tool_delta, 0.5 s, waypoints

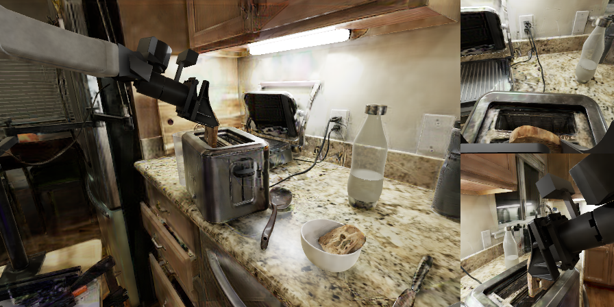R -59 106 597, 82 40 41, 45 -1 -89, 58. Camera 341, -1 30 95, 100 3 0

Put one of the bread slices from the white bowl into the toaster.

R468496520501472501498
